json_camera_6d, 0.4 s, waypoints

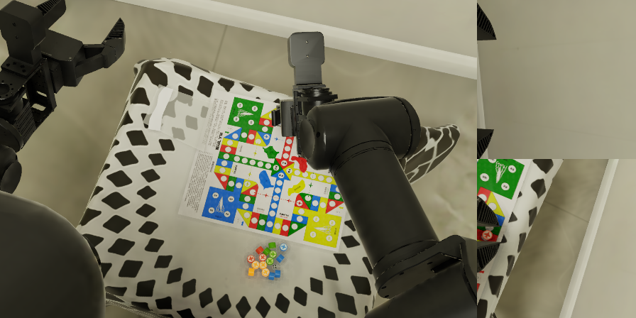R 97 -83 1031, -6 -15 99, 100 -9 5, 17. L -219 -233 931, 37 -73 57, 92 36 -14, 94. Camera 967, 0 -36 -93
{"right": {"position": [0.097, -0.083, 1.031], "rotation": [-0.078, -0.984, -0.157, 0.995, -0.086, 0.046], "gripper": 0.017}, "left": {"position": [-0.219, -0.233, 0.931], "rotation": [0.101, -0.581, -0.807, 0.923, 0.358, -0.142], "gripper": 0.094}}

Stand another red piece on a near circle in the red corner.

{"right": {"position": [0.069, 0.011, 0.977], "rotation": [-0.432, -0.901, 0.030, 0.892, -0.422, 0.162], "gripper": 0.018}, "left": {"position": [-0.219, -0.233, 0.931], "rotation": [0.101, -0.581, -0.807, 0.923, 0.358, -0.142], "gripper": 0.094}}
